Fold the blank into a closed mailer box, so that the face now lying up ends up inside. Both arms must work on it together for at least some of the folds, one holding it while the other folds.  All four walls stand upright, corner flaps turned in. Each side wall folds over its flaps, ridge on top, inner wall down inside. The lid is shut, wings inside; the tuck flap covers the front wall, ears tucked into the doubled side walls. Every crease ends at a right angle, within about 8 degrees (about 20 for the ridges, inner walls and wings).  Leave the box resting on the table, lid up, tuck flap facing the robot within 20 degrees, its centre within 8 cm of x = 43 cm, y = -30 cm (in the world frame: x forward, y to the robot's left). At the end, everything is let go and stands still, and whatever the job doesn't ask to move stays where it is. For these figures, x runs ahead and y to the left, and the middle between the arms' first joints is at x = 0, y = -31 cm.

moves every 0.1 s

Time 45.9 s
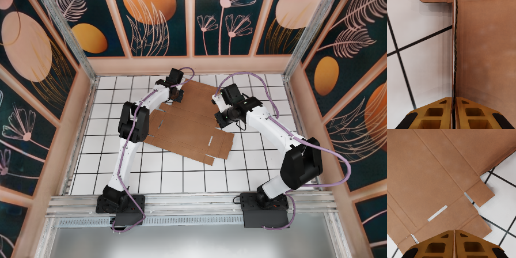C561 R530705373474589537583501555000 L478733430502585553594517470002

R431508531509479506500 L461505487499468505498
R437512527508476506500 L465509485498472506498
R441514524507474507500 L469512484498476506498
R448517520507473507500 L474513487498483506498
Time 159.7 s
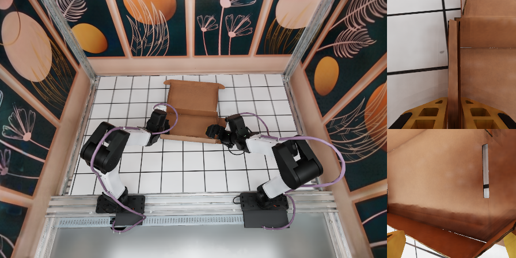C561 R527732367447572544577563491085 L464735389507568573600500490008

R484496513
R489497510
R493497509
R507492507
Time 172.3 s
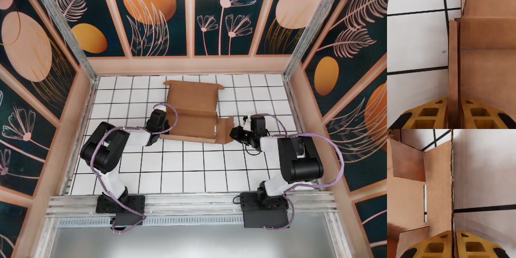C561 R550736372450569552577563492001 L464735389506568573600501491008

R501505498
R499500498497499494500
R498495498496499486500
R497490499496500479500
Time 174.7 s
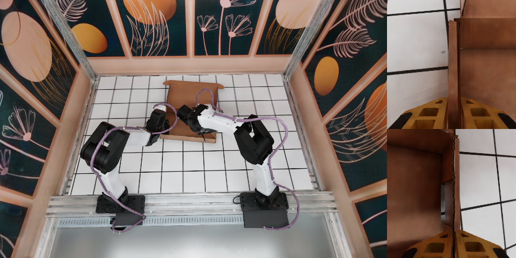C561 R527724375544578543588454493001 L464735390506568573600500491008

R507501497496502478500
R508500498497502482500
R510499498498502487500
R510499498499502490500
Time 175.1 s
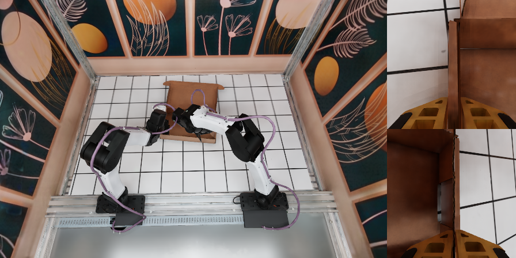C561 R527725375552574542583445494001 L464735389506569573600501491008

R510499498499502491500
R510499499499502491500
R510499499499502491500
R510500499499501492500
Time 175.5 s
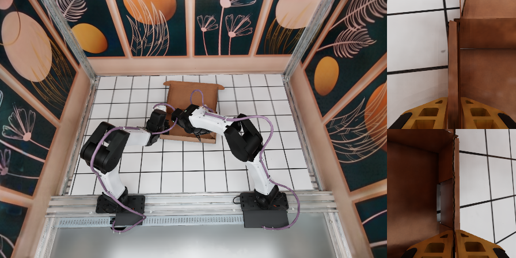C561 R527725375554573542582443494001 L464735389506569573600501490008

R510499499499501494500
R508498499499501496500
R506499499499501497500
R504499499
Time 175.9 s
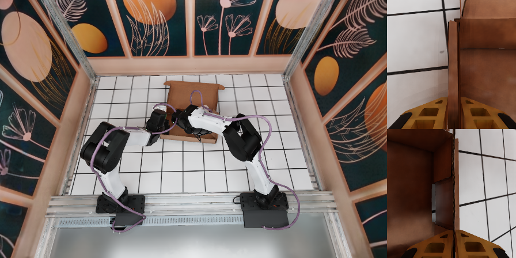C561 R528724374558571541579439493001 L464735389507568573599500490008

R502500499
hold
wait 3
R499501500
R497501501
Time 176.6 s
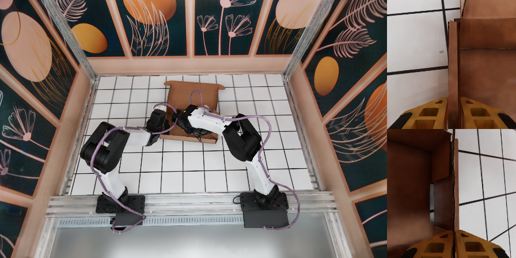C561 R528724374558570541579439493001 L464735389507568573599500490008

R496501501
R495502501
R495502500
R496502500
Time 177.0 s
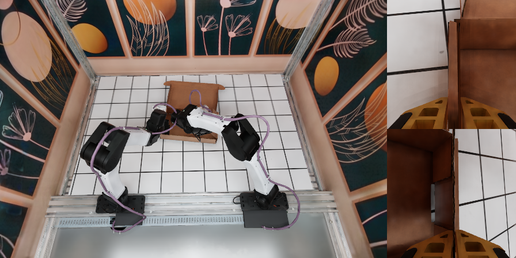C561 R528724375559570541578438494001 L464735389507568573600500490008

R497501500500500501514
R497501500500500501510
R497502499500500501507
R498502498
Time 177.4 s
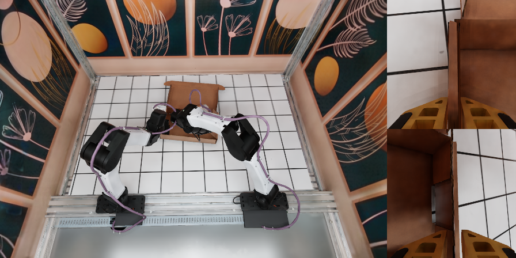C561 R528724375558570541579439492011 L464735389507568573600500490008

R498503498
R499503498
R493506499500499507515
R488510499500498515515
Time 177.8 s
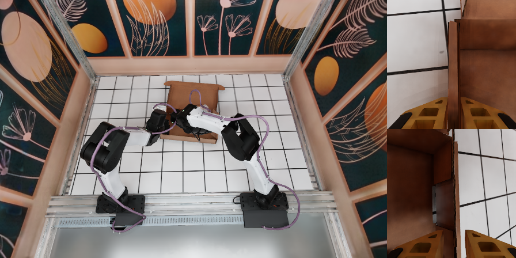C561 R527725375558571541579440492021 L464735389507568573600500490008

R485509499501498521529
R482501499502498527521
R482484503504499533513
R484476506505499536500
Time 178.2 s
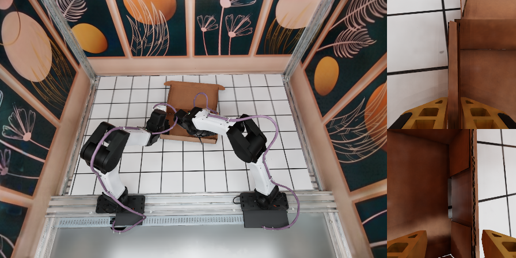C561 R526728373544580541589455491047 L464735389507568573600500490008

R488469505505499539500
R489467504505497540500
R494469503505496535500
R497472503505495529500
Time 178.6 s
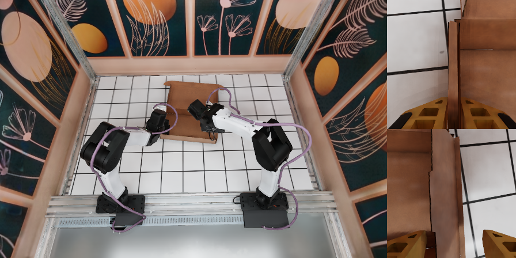C561 R529720373521588542598484487047 L464735390507568573600500490008

R501482503504495521486
R505490502503494514486
R500493502503494510492
R494492503503494509500
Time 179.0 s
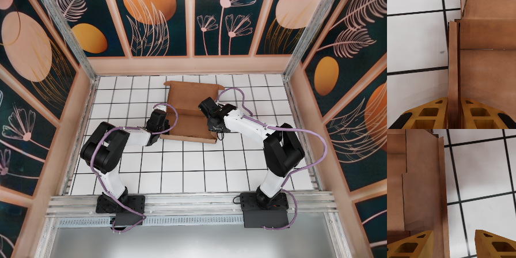C561 R534719373514590541599491487034 L464735390507568573600500490008

R488489504504494509500
R488488504505495509500
R490488504505496508500
R490488504505496508500
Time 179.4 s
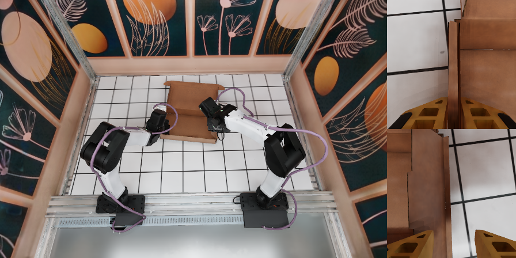C561 R533719373511590542599494489034 L464735390507568573600500490008

R491488504504497507500
R493493504503498505500
R497498502
hold
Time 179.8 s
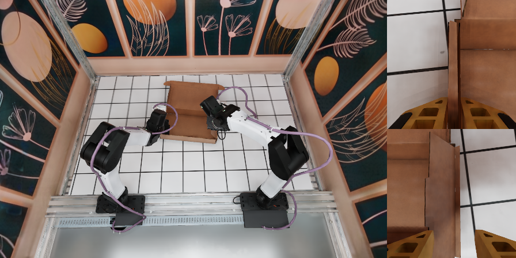C561 R531716374505589545600499491034 L464735390507568573600500490008

hold
hold
hold
R501507502
R502514504
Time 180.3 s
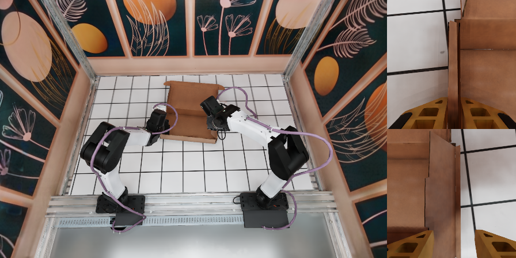C561 R531717374504589545600500491034 L464735390507568573600500490008

R501520504
R500522504
R496522504499500499505
R495523505499500499505
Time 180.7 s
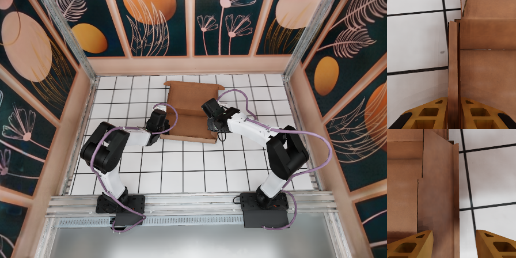C561 R532721375504589546600501491037 L464735390507568573600500490008

R495525504498500499510
R495526503498500498507
R495526503498500498510
R494526503498501498507
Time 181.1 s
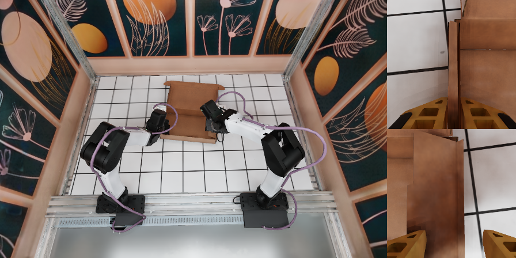C561 R531725376504589546600500491050 L464735390507568573600500490008

R496527502498501498505
R497527502
R500526502499501499495
R501525502499501499494
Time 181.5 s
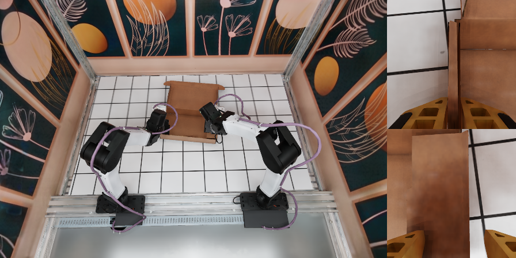C561 R530730377504589546600500491049 L464735390507568573600500490008

R500521501
R500519501498500498487
R501519502498501498487
R502518500498501498493
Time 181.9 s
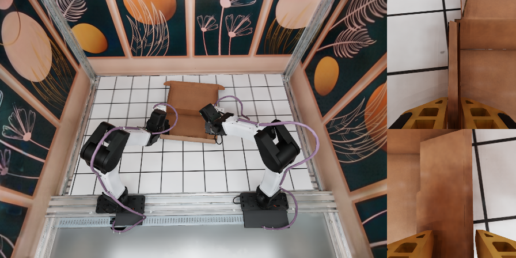C561 R530732377503588547600501491035 L464735390507568573600500490008

R504519500497500498485
R506518500497500498485
R507516501497500498482
R507515500497500498489
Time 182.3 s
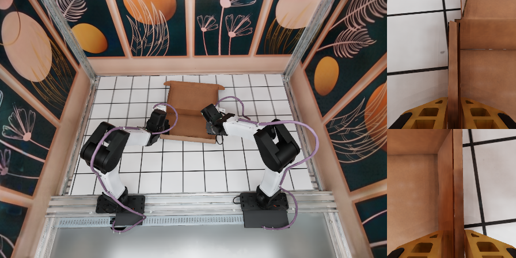C561 R531734378503588547600501490013 L464735390507568573600500490008

R506514499497500497492
R504513498497500498500
R503513498497500498500
R502513498498500498500
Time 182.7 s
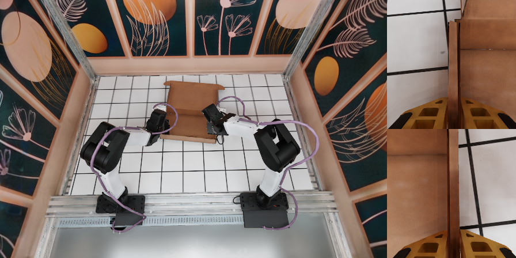C561 R532734378504588547600501491008 L464735390507568573600501491008

R502513498498500498500
R502513497497500498500
R502512497497500498500
R502512497497500498500
R502512497497500498500
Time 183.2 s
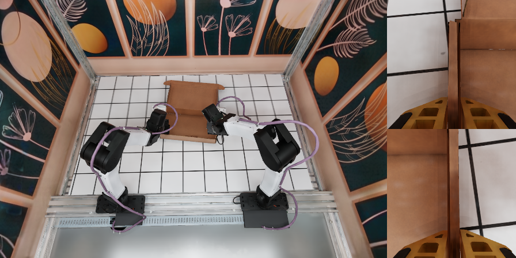C561 R532734378504588547600501491008 L464735390506568573600501491008

R502512497497500498500
R502511496497500498500
R502511496497500498500
R502511496497501498500
R502511496497501498500
R502511496497501498500
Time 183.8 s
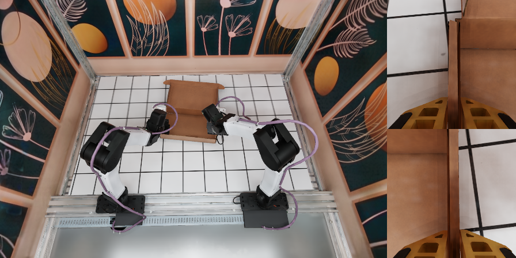C561 R532734379504588548600501491008 L464735390506568574600501491008

R502510495497500499500
R502510495497500499500 L500502499
R502510495497500499500 L500502499
R502510495497501499500
R502510495497501499500
R501506497497500499516 L500500500499500500516
R500502499497500498516 L501499500499500500516
R500499499497500499510 L501499501500500500511
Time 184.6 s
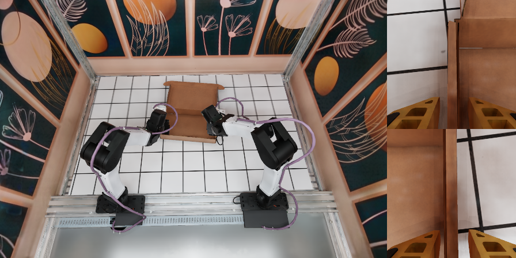C561 R533737378505589545600499491023 L464735389506569572600501491023

R499492501 L501497502
R498475495 L500483497
R497459488 L499470491
R496448495499501500500 L501456492498498500500
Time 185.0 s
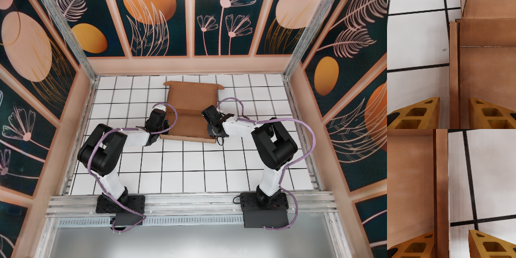C561 R534736376507591542600496491023 L463732388506569572600501490023

R495438506500501500500 L503450496495496501500
R494441530498501499500 L506455508489492504500
R499451543494501496500 L506461515484489506500
R504468556490501493537 L503468519480487509500
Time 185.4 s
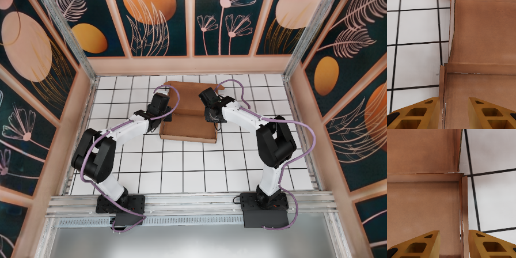C561 R529719389506590544599498489032 L469711394506572569600498494023

R508483557487499491537 L499481518476486511500
R510493550487498491519 L493487514477488512532
R509495544489497493500 L488485511481490511532
R509495529491497495500 L485486506486493510518
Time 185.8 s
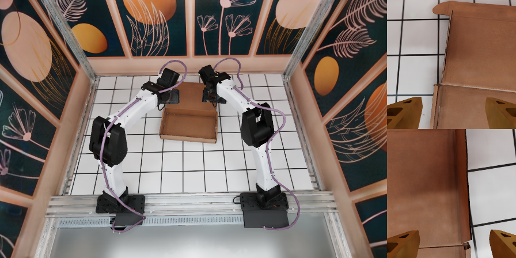C561 R530718412511592538599493488059 L474700404499581558600501501054

R509496519493497496500 L484489505490494509500
R507495503494497497500 L482500501492495508500
R504494495495497498500 L482509499493495507500
R502492492496498498500 L483512499495495506500
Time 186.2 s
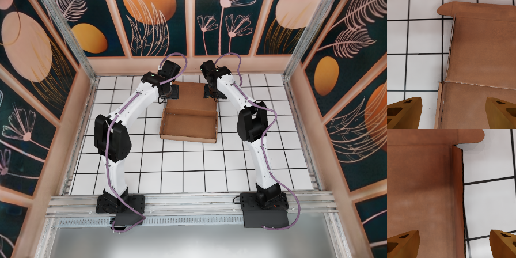C561 R532720417513593534599490490059 L473697404496584554600504502055

R500491494498498499500 L486509501497496505500
R500491496 L488507504499496504500
R500491496 L489507505499496504500
R499491496 L490506505499496504500
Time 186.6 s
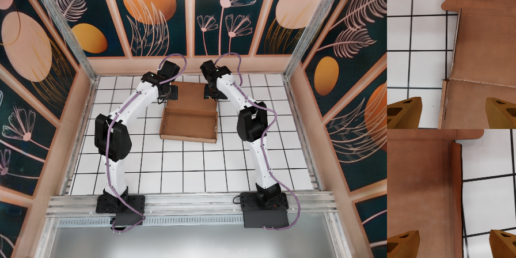C561 R533719416513593533599489491059 L471698404493585552600506503055

R499492498 L493504503500497503500
R499494499 L496499502
R500496499 L499497501
R499496500 L500497500
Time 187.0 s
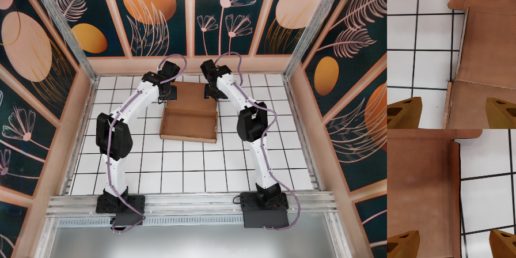C561 R533719415514594532599489491059 L469699404490585551599509505055

R499496500 L501497500
R500496500 L501497500
R500496501 L501498500
R500496501 L501498500
R499496501 L501498500
R500497501 L501498500
R500497501 L501498500
R500497501 L501498500
R499497500 L501498500
R498507502499500497500 L501498500
R496517504498499493500 L501498500
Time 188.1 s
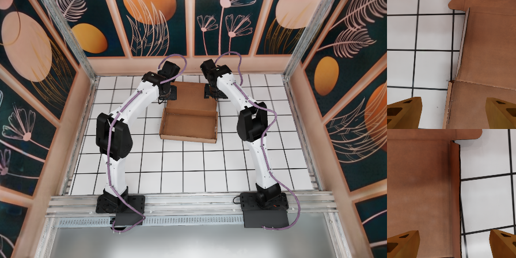C561 R533717416513593534599489491059 L469699404489585551599509505055

R499526507498499493494 L501498500
R503543505496499492494 L501498500
R506545501494500492500 L501498500
R507537500495500492500
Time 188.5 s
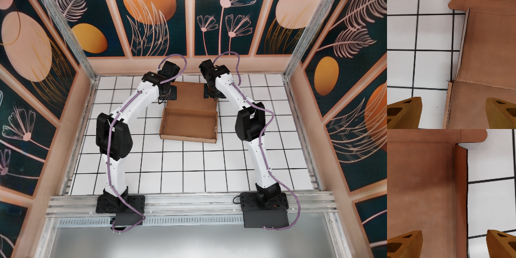C561 R532720417514593533599488492054 L469699404489585551599509505055

R506529502497500493474
R506524503498500494474
R505524503498501494486
R505524503498501494500
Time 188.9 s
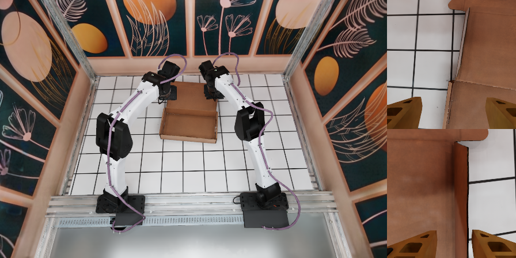C561 R532722417516593532599485493029 L469699404489585551599509505055

R504522502498501495500
R502513501
R501503501501500499471
R500499500501500500471
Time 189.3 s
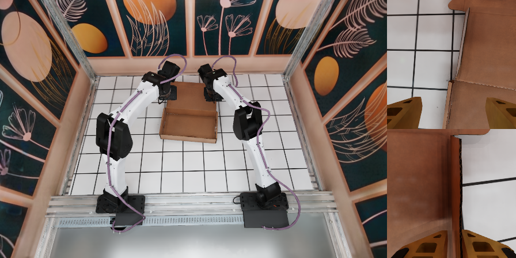C561 R533727418520593531598482493006 L469699404489585551599509505055

R500499499500500500490
R500498498
R500498498
R499498498
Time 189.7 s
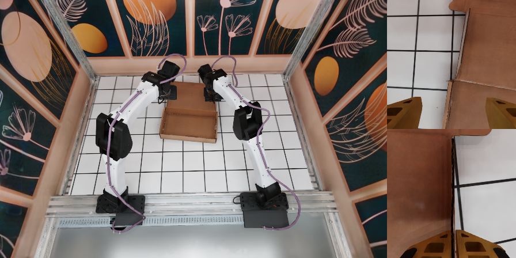C561 R533727418520593531598481493001 L469699404490585552599509505055

R499498498
R499498498
R499495498504500500499
R499491497508500500500
R499489497512500500500
R498488500514500500499
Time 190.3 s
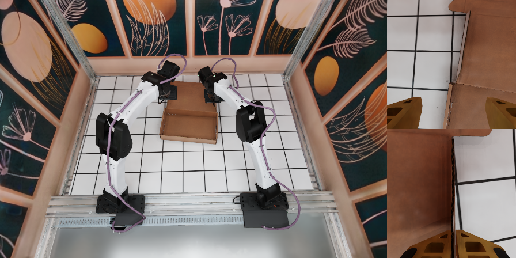C561 R533726416520591537598481492001 L469699404490585552599509505055

R498487503516501500500
R498486504517501500500
R498486504517501500499
R498486504517501500499
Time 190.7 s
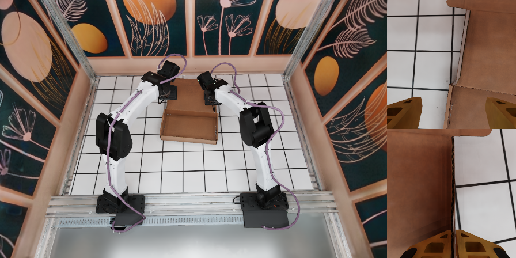C561 R533724414521584550598481490001 L469699404490585552599509505055

R498486503516501500499
R498487503516501500499
R498487502516501500499
R498487502516501500499
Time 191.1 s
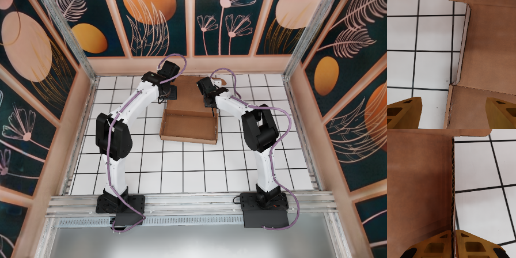C561 R533722413523576561597481487001 L469699404490585552599509505055

R498487501516500500500
R498487501516500499499
R497487501516500499499
R497487500516500499499
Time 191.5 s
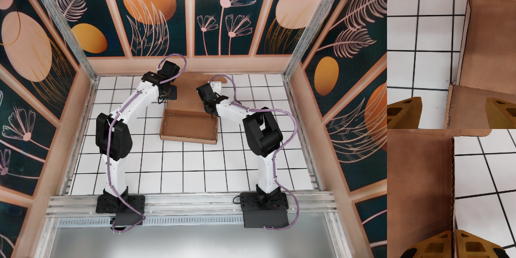C561 R533720412524566572597482484001 L469699404490585552599509505055

R498488500516500499500
R497488499516500500499
R497488499516499500500
R497488499516499500500
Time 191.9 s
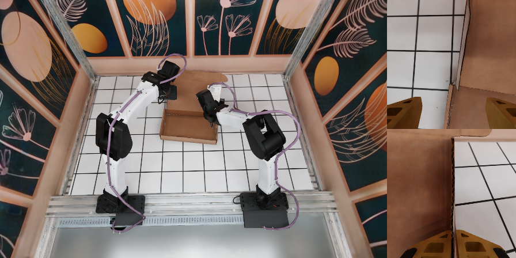C561 R533718410525554581597483481001 L469699404490585552599509505055

R497489499516499499499
R497489498516500499499
R497489498515500499500
R497490498515499500500
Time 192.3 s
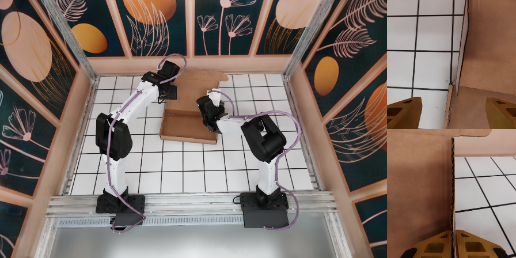C561 R533716408526541588596485479001 L469699404490585552599509505055

R497490497515499500499
R497490497516499500500
R497490497516499499500
R497491497516499499500
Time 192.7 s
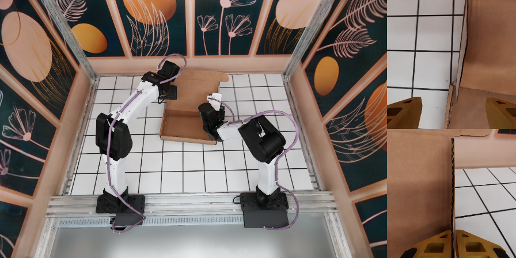C561 R533715405525528593597487478001 L469699404490585552599509505055

R496491498516500498500
R495491498517500498500
R495491498517500498500
R496491497517499499500
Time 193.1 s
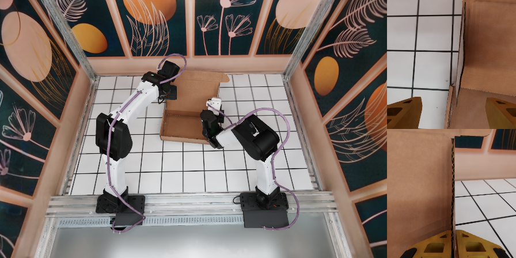C561 R533714403526514596596489476001 L469699404490585552599509505055

R496492499513499499500
R496493501509499500500
R497494503505499500500
R497494503504499500500
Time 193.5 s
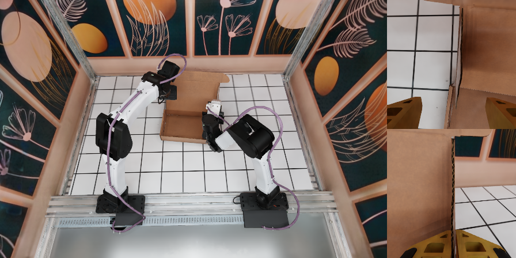C561 R533714403526508596596489475001 L469699404490585552599509505055

R497495503503499500499
R497495503503499501500
R497496503
R497497503
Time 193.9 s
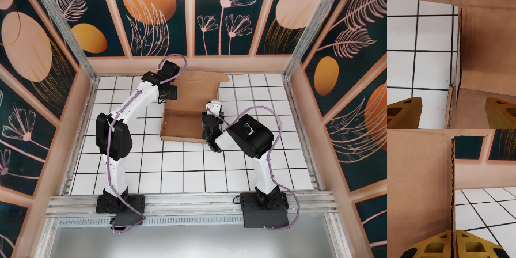C561 R532713403526506596596489475001 L469699404490585552599509505055

R497497502
R497497502
R497497502
R498497502
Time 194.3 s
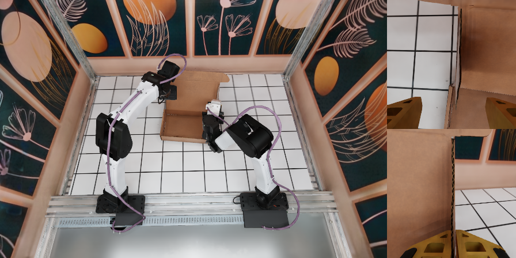C561 R532713403525506597596489475001 L469699404490585552599509505055

R497497502
R498498502
R498499501
hold
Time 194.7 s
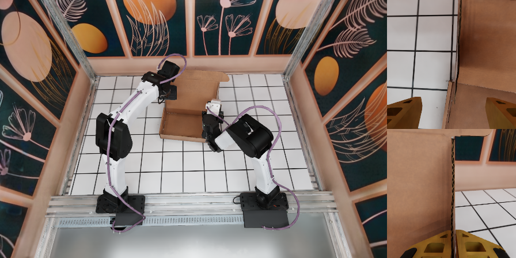C561 R532713403525505597596490475001 L469699404490585552599509505055

hold
hold
L500515507499500500500
L501530513498500500500
L499540518
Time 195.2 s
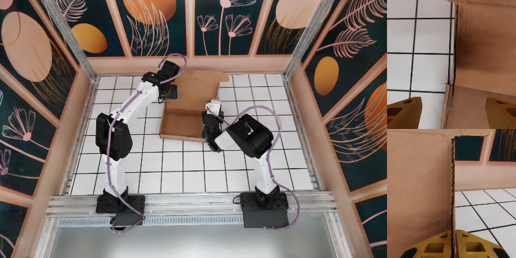C561 R532713403525505597596490475001 L470699406491584553600507505055

L496549521496500502500
L494545517495500502500
L494534511496500502500
L496523506497500502473
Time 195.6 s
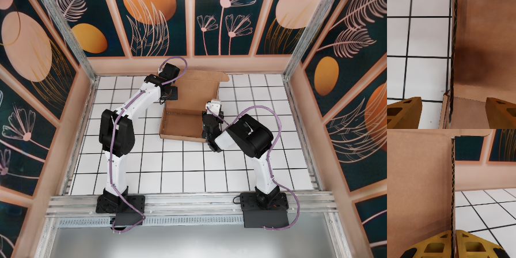C561 R532713403525505597596490475001 L470706410491585553600507506049

L497518504497500502473
L496518503496500502484
L496519502496500502500
L496517502496500502500
